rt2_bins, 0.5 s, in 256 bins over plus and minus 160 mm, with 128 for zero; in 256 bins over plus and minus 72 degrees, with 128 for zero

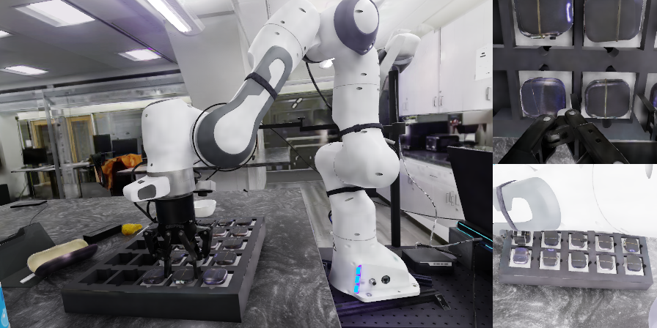R 403 229 67, 0 0 -100, -100 7 0, 56. Camera 197 733 349, 11 -99 -13, -99 -10 -8

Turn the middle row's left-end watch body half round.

0 128 127 128 128 128 128 163
